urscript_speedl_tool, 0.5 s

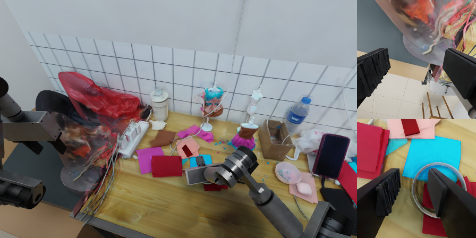R 78 615 349, -11 84 53, 98 0 21, 37. L -438 479 354, 0 100 8, 100 0 1, 72. Base. Camera 648, 0 69 73, 100 -1 0

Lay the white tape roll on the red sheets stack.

speedl(in_tool([0.000, 0.004, 0.000, -0.01, 0.01, 0.01]), a=5) # right
rq_move(173) # right
speedl(in_tool([0.000, 0.000, 0.000, 0.00, 0.00, 0.00]), a=5) # left
rq_move(0) # left
set_base([0.000, 0.000, 0.000])
